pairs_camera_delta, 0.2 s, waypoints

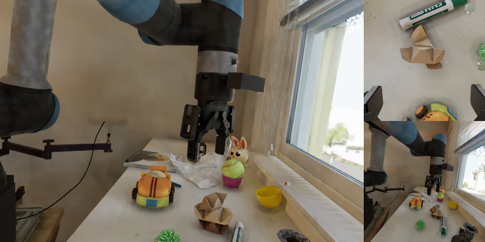R 51 67 444, -8 99 13, -67 4 -75, 85. Camera 267, 9 -99 -13

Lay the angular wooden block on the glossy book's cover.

position x=+9 y=+25 z=-7 rotation rx=-0.1 ry=+1.6 rz=+0.7
